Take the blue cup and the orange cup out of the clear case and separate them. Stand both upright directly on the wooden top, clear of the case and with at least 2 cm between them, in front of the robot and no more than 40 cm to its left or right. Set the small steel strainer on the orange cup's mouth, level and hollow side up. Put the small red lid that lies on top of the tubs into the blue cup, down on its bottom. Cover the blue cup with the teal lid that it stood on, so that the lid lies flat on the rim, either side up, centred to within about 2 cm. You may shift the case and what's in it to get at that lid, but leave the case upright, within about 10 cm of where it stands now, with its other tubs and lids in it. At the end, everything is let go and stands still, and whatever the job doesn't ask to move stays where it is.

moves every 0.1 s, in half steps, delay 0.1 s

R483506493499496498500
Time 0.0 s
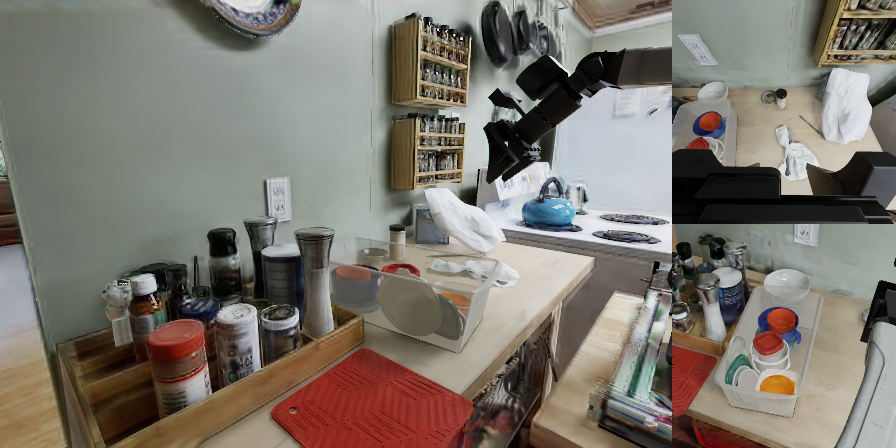C512 R590518433453567558577500563073

R467512486499492498500
R434526475497484495495
R406540467495478490500
R376558460491474487493
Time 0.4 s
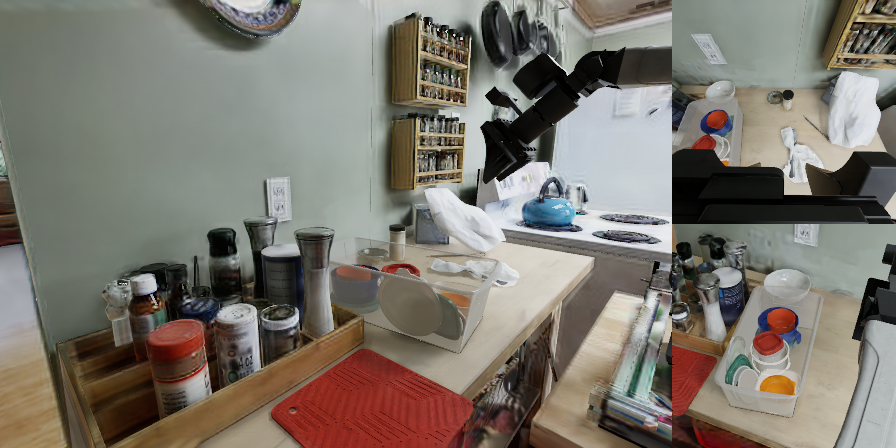C512 R582519429448567553571499570065

R360568458492472483500
R353570454492470483491
R351566453494470486500
R353562454494470486492
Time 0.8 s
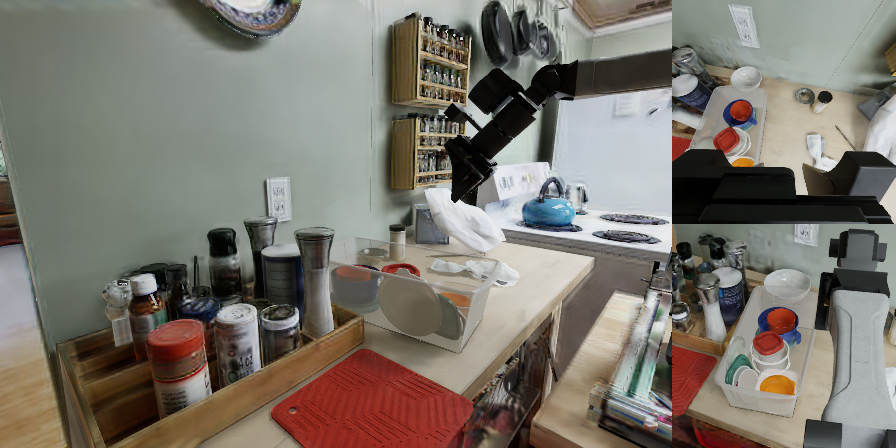C512 R558528420444574538555498584054

R353564454494470486500
R359564453494470486493
R371570450494470484500
R388570449493470481494
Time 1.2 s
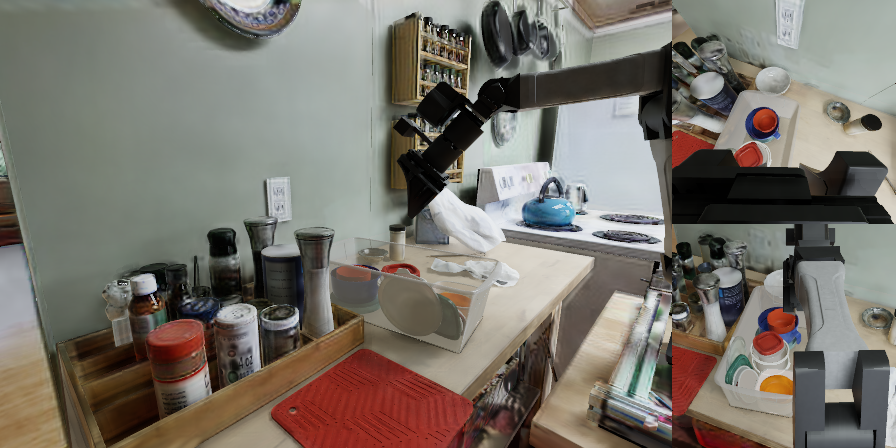C512 R533534414441575529541497591045

R403574447492468477500
R429572450490472476500
R451572453491474474500
R484568462491480474500
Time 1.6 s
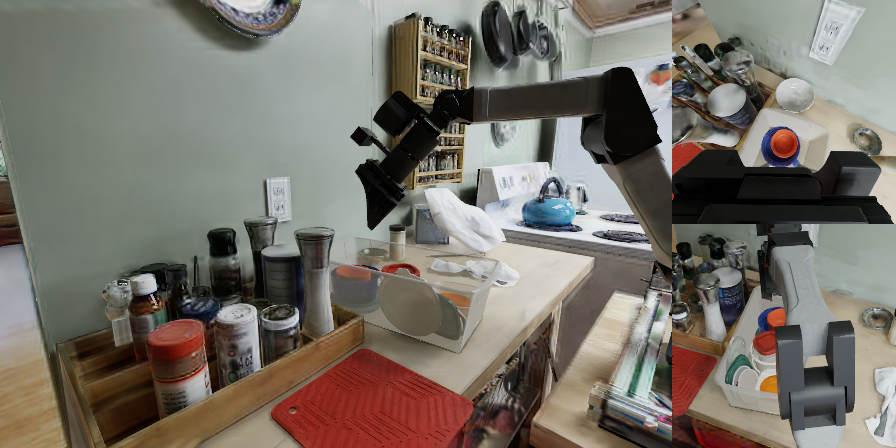C512 R514538409438576521530497595044

R501562469491486474500
R512558474493488475500
R511556476492490477500
R509558476492490477500
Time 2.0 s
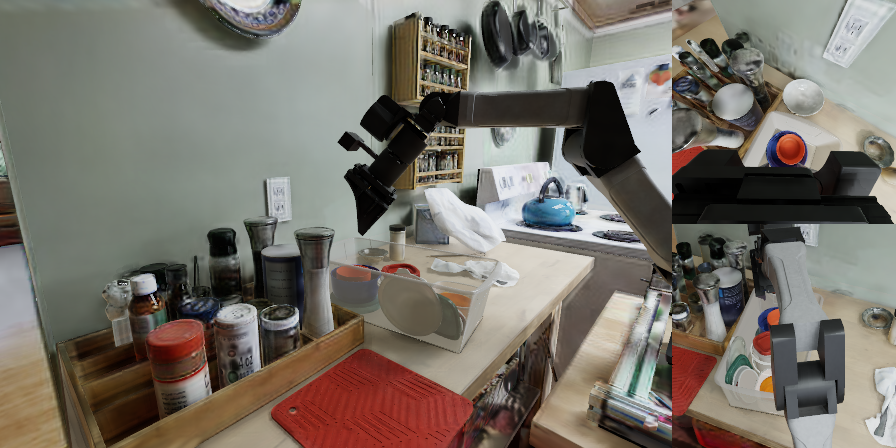C512 R512539407439577519526497596044

R508560473492490477500
R509560476492490479500
R515560477493492479500
R516556480493492479500
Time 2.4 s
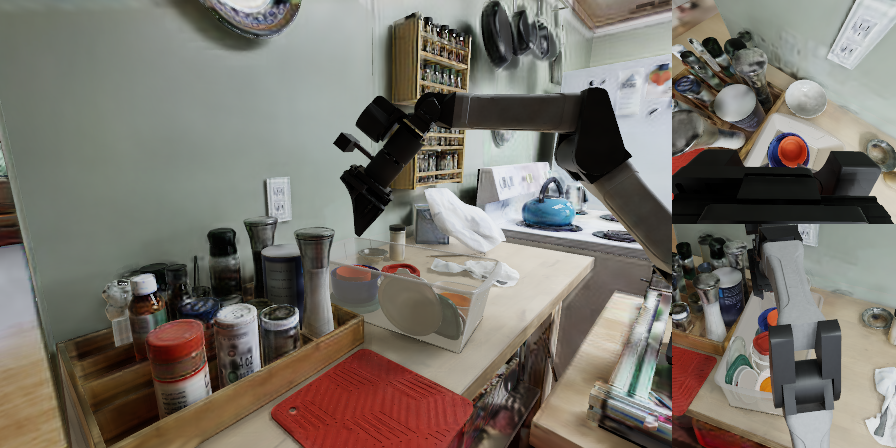C512 R510539407440578518525497597044

R516556480493494479500
R518554480493494479500
R516554482493494481500
R515548484494494484500
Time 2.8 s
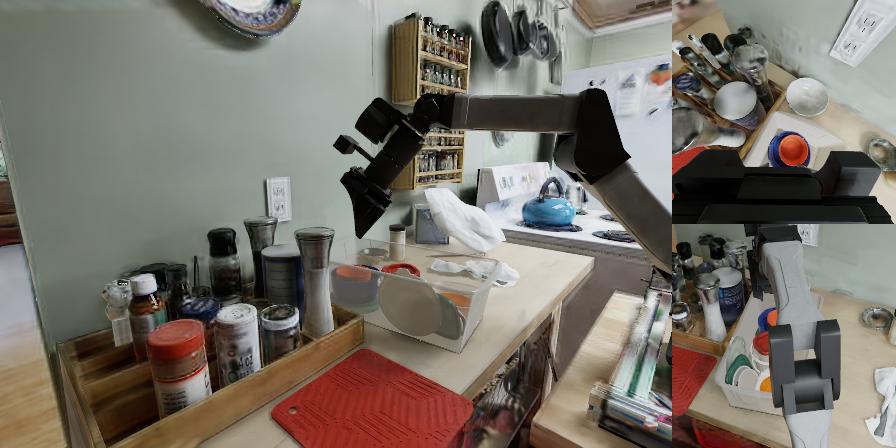C512 R511542406442580516523498597044

R512534489495496488500
R508518494498498493500
R505510497
R502506501
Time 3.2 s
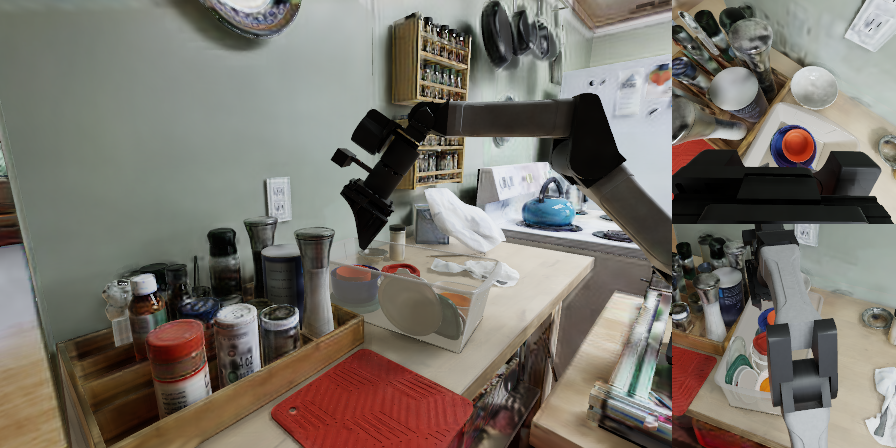C512 R512546404446583513522498598044

R500504500
R500504500
R500504500
hold
hold
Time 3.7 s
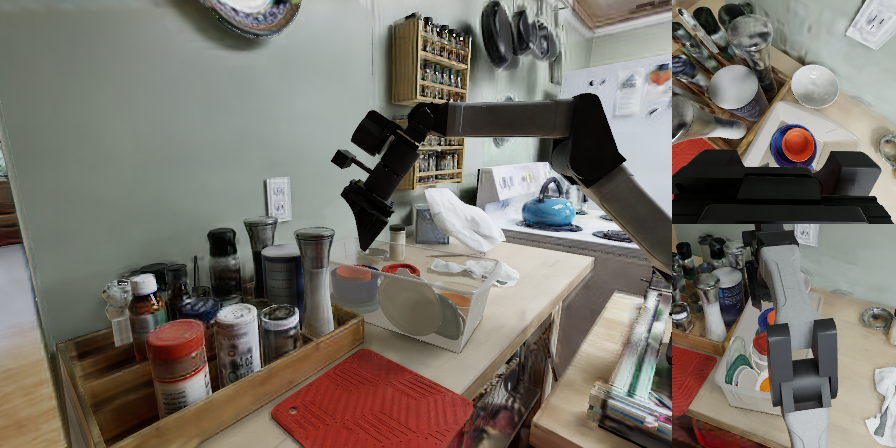C512 R513546404446583513521498598044

hold
hold
R487516502500500500490
R476532504500500500490
R460558507499500498487
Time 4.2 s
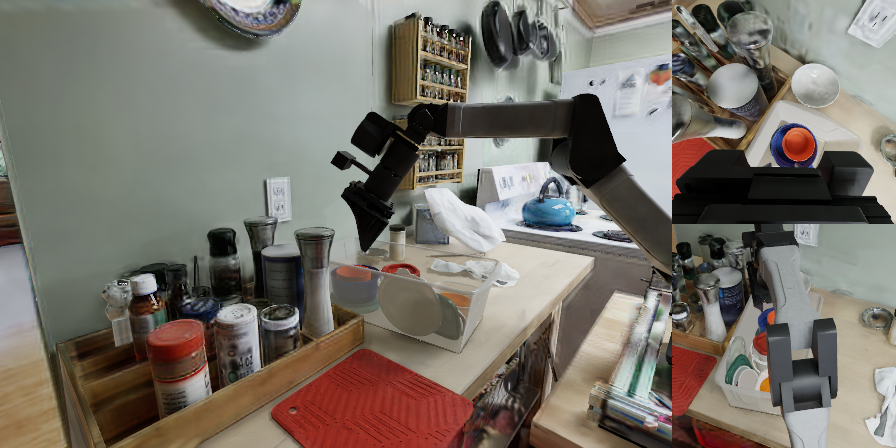C512 R513549404448584513521498598030

R445568509500500500494
R447562510501500504492
R459556507502500507500
R467536507503500511500
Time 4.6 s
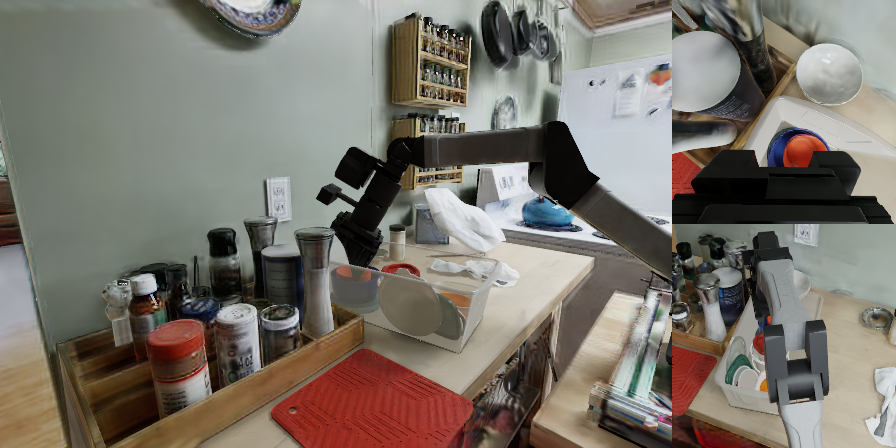C512 R508565404454588511521499598018

R468526510504502514500
R473512509504502514500
R477498508502502513500
R479484507503502511500
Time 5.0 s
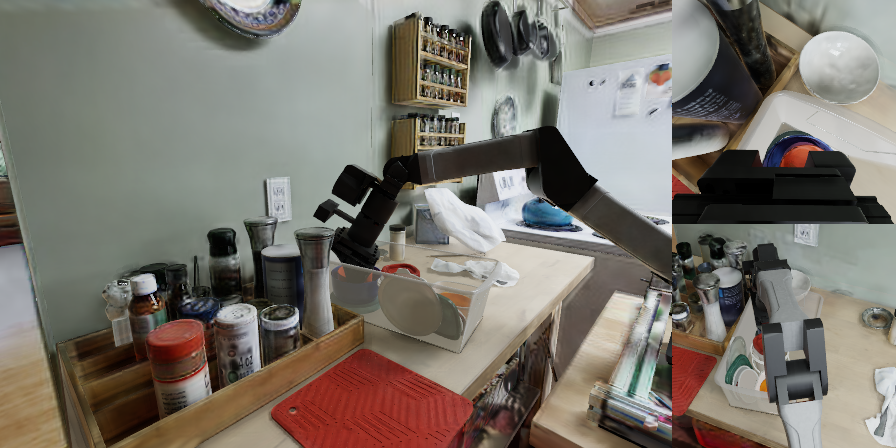C512 R507571404453587511520499598020

R481478507503502511500
R481476507503502511500
R481476507503502511500
R486478506502502509500
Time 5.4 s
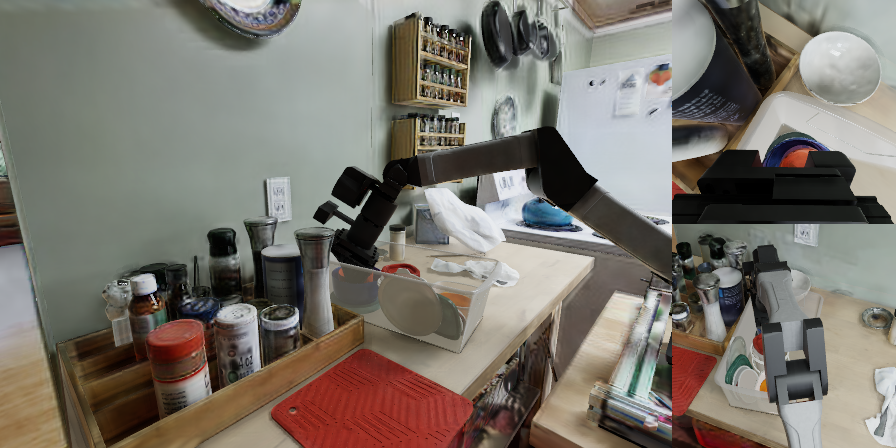C512 R506571405451586511520499598020

R490480505502502507500
R493482504502502507500
R493482504
R495484503
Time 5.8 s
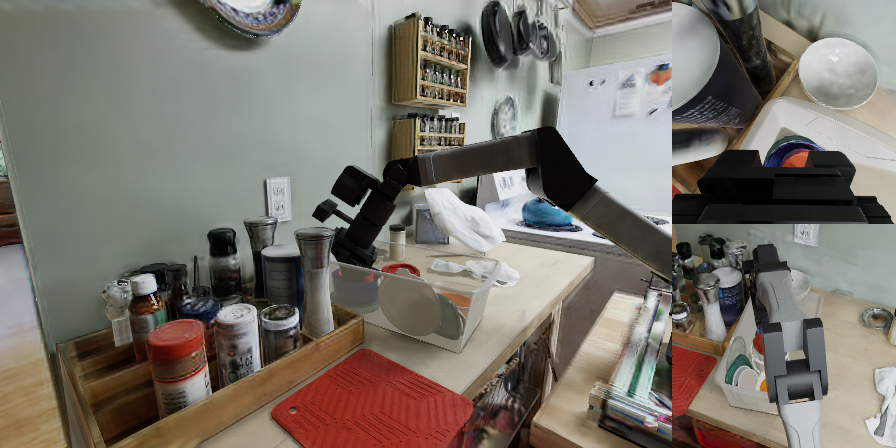C512 R504570405449585512520498598020

R499484502
R502486501
R502486501
R502486501
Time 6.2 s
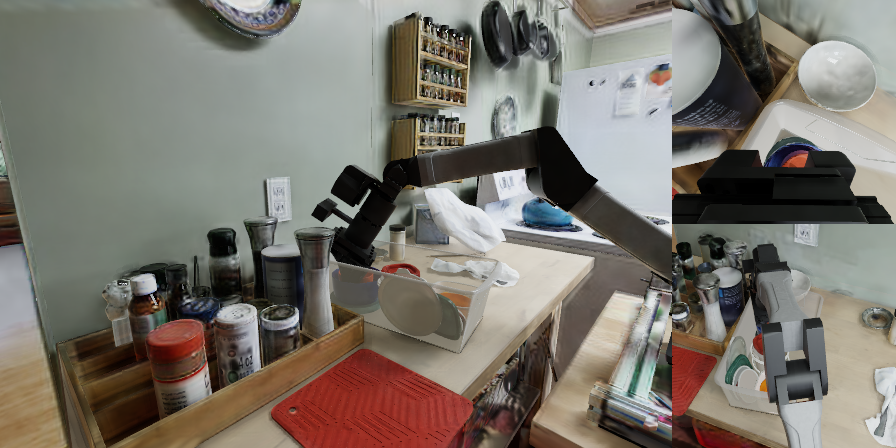C512 R504570405449585512521499598020

R500488500
R500492500
hold
hold
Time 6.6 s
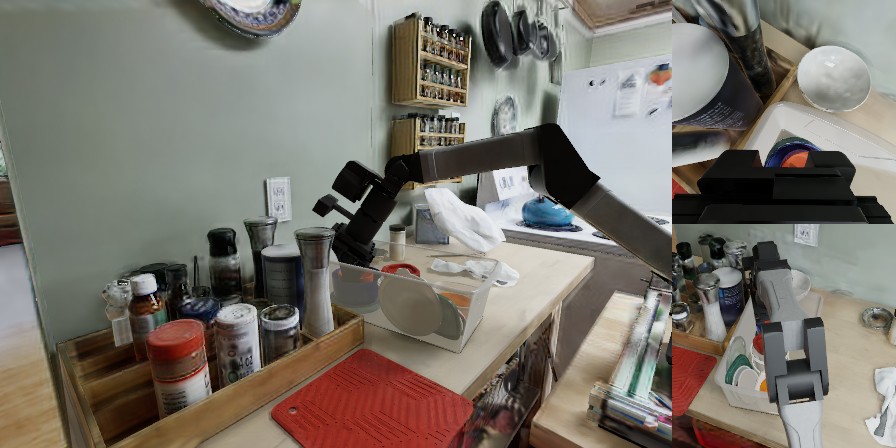C512 R504568405448584512521499598020

R502504501
R502504501
R502504501
R502504501
R502504501
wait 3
R500502500501500498481
R500502500501500498481
R500502500501498498492
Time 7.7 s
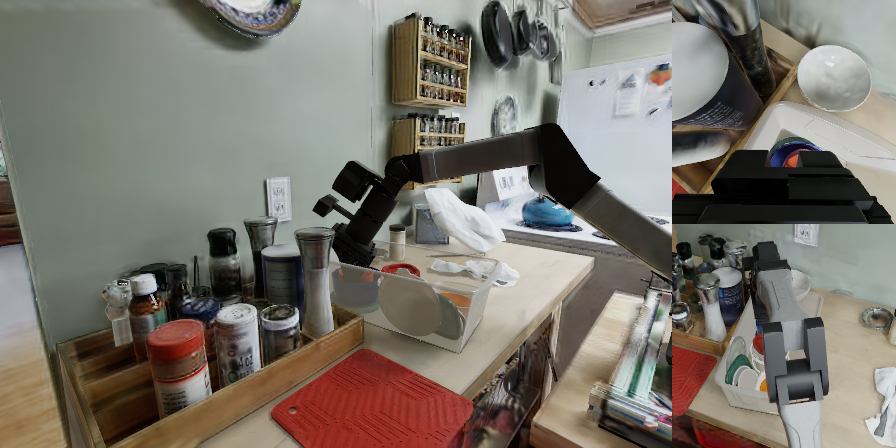C512 R504568405448584512521499598004

hold
hold
hold
R502484499
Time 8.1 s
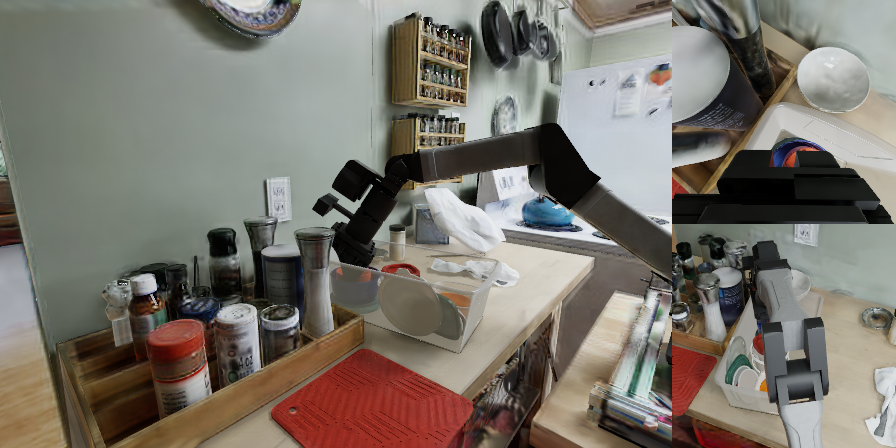C512 R504567405447584513521499598004

R504470499
R509440498500500500497
R515428498500500500497
R538422497499500498497
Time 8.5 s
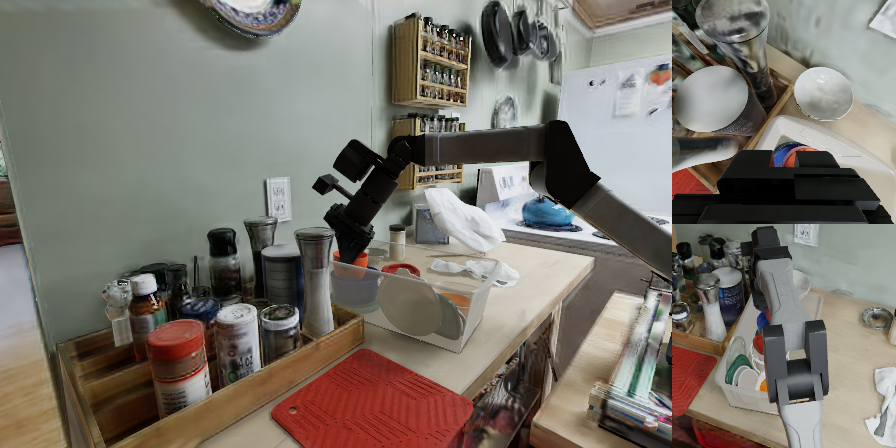C512 R502557405443581514521498598004

R555402497499500498497
R563396497500500500497
R565382500
R545400503502498507497
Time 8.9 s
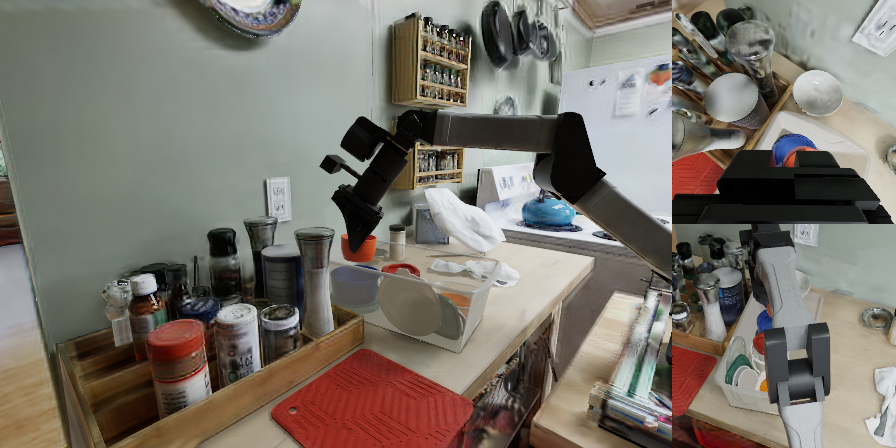C512 R508544404444582513521498598004

R532436505
R521474506
R517498505
R517506505
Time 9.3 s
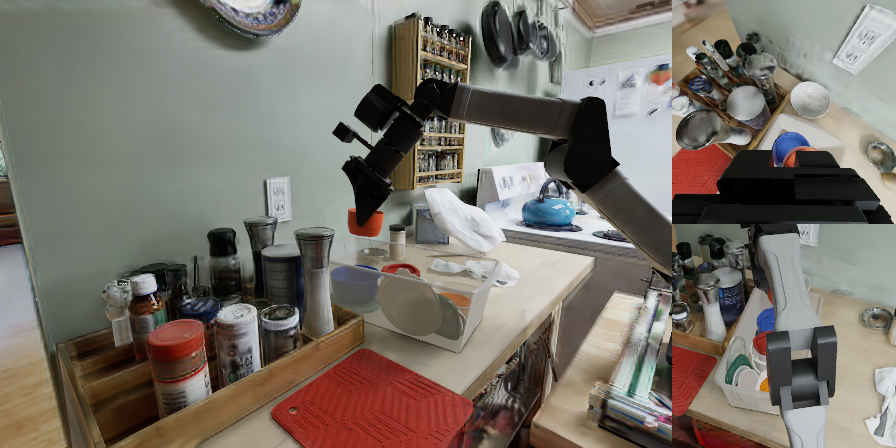C512 R510535404440579515521498598004

R515506504
R513504504
R510496503
R504488501
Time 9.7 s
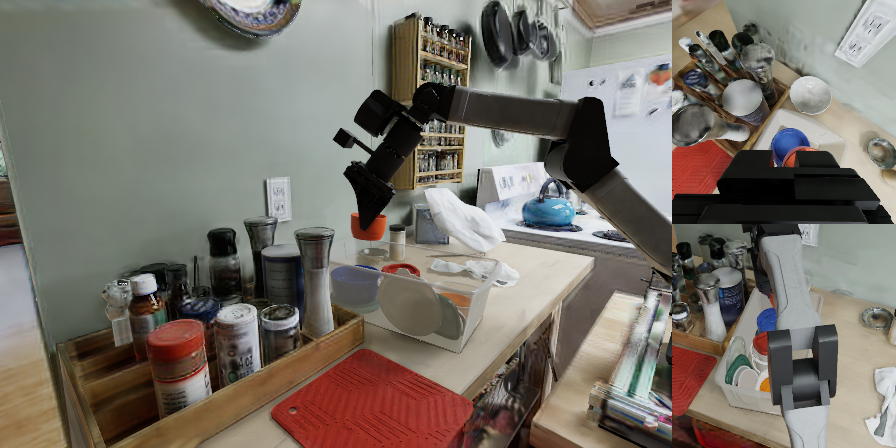C512 R512538405443581514521498598004

R501486498
R499488498
R498496499
hold
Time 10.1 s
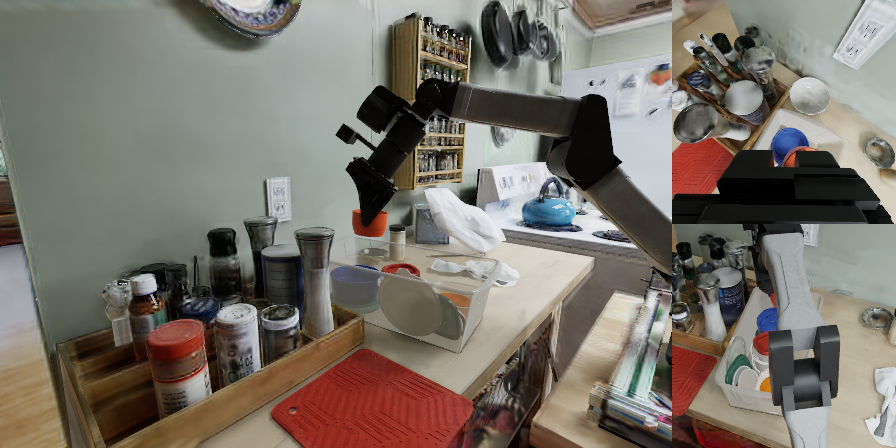C512 R513535405442580514520498598004

R496504499
R496504499
R496504499
R498504499
R496504499
R496504499
R498504499
R498504501
R513500506500498500497
R526498510501492498497
R564488525501482498497
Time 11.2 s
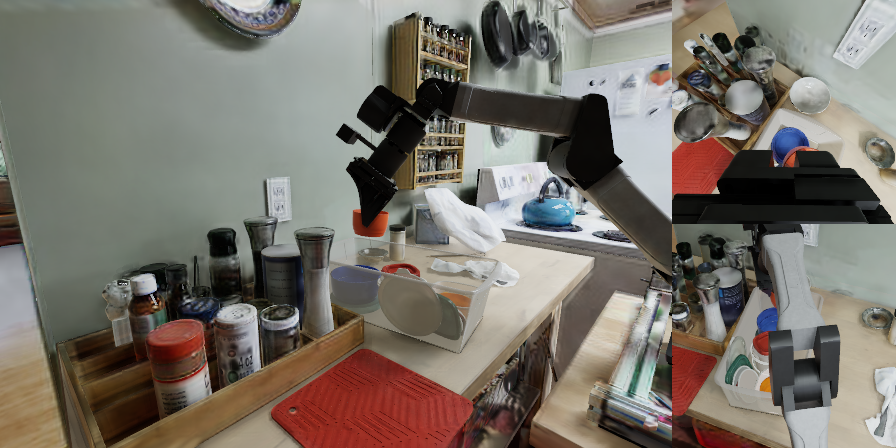C512 R515537404445582512519498598004

R590464541501474502497
R622446552504464507497
R632436555505456512497
R643450539505450512497
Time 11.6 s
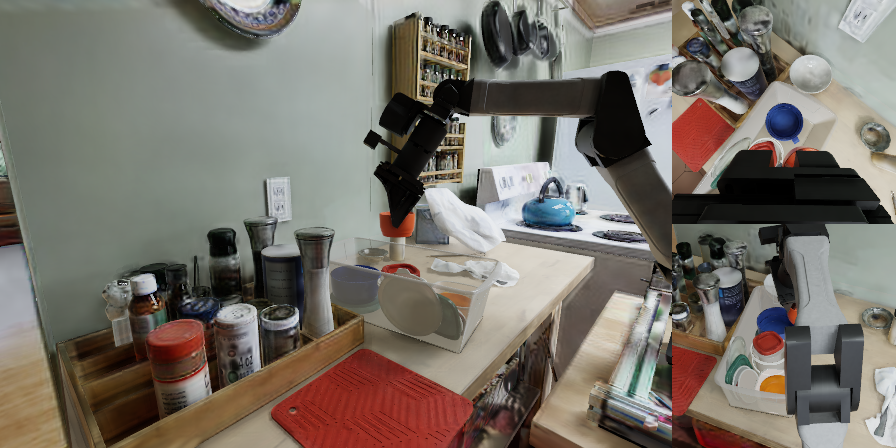C512 R532536410448585505510500600004

R645472523504444507497
R656500501502442501497
R662516488501442498497
R648544478499448496497
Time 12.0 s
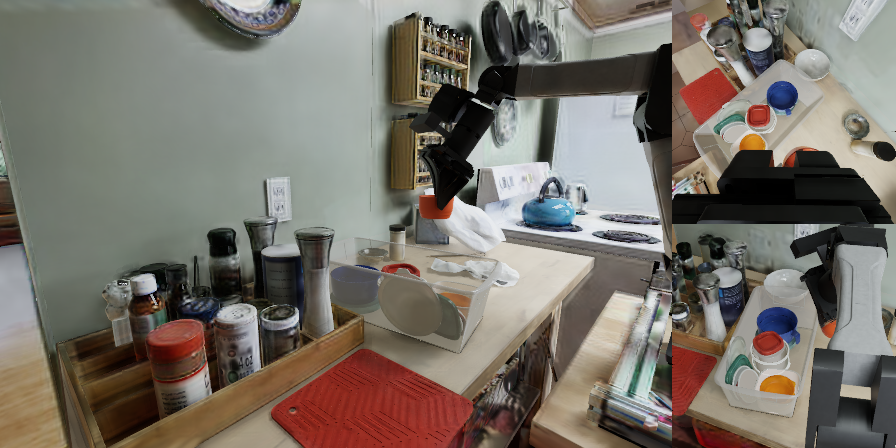C512 R559531416446584494485498599004

R630564475499454498497
R576596476498464499497
R531618480499476502497
R495632490503484505497
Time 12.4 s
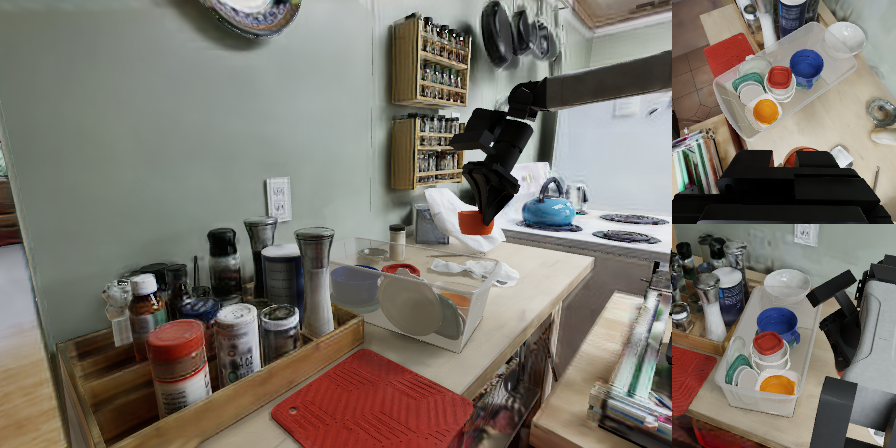C512 R578544412453586481470505595004

R472636504509490513497
R461614514512494516497
R456600516513496518497
R458580521512496516497
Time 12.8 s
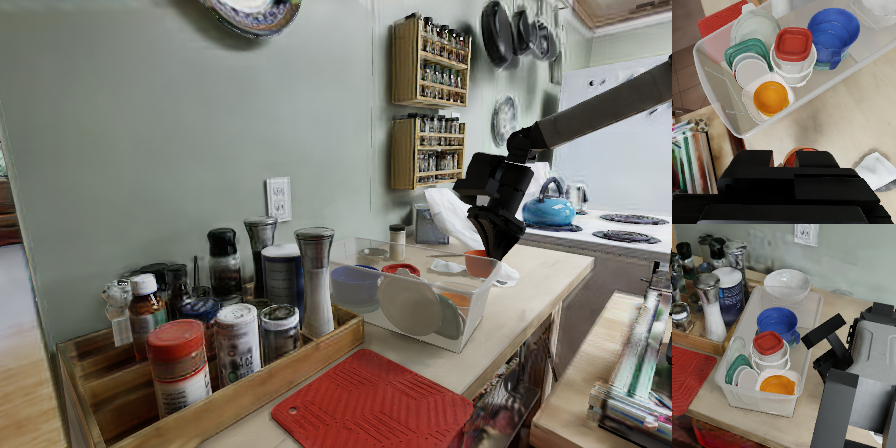C512 R579562410454587479467506594004

R466572517509498513497
R473550513505498510497
R479532508504498507497
R482520505503498505523
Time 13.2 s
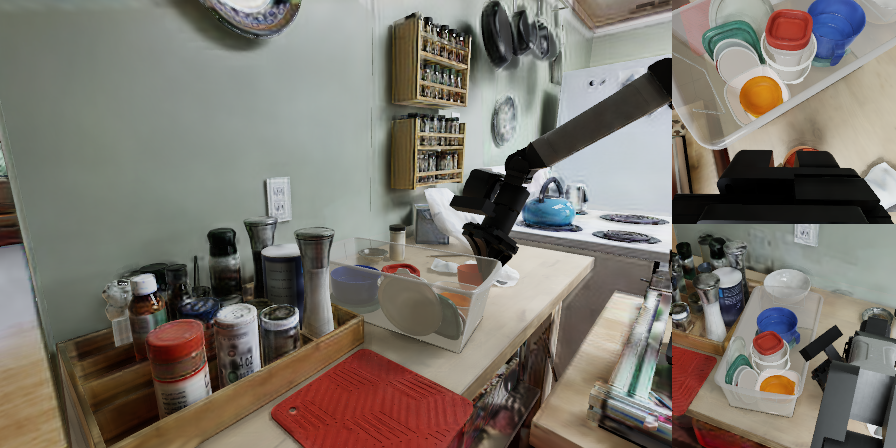C512 R576570412451585482467501594004

R487518502501498504523
R490518499501498502520
R492520498
R495520496
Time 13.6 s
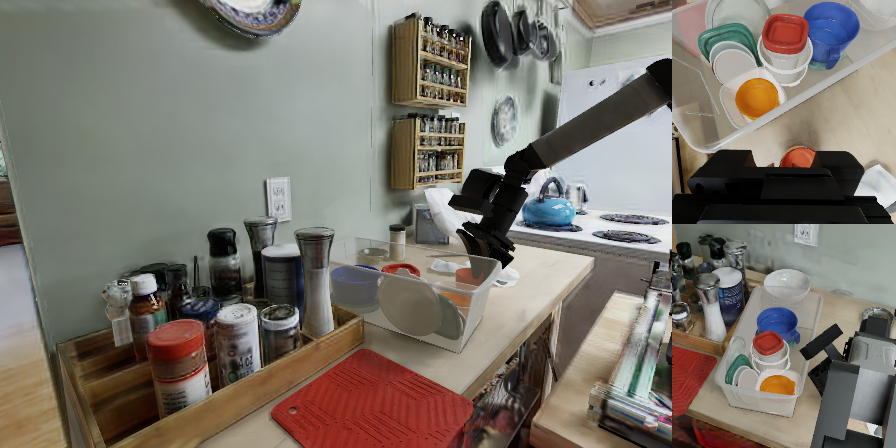C512 R575570413449584483466498594026

R499516496
R501508498
hold
hold
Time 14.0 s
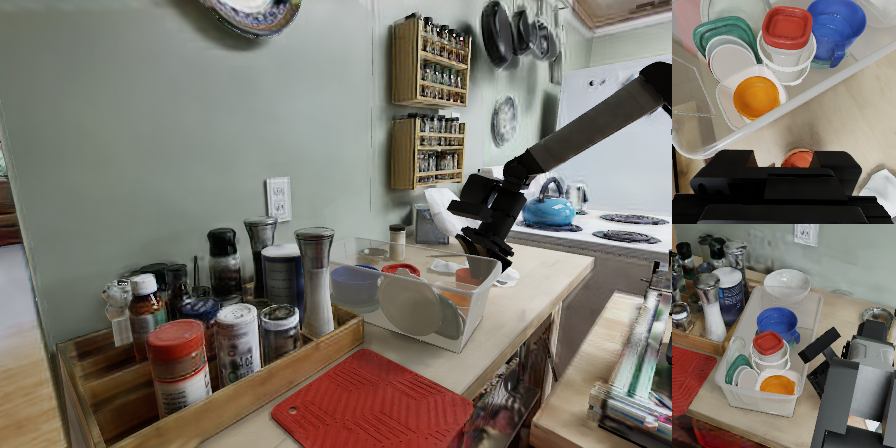C512 R574572412449585483466499594026

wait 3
R501468498
R500438500498502499500
R490416514491524510500
R477398531486548519500
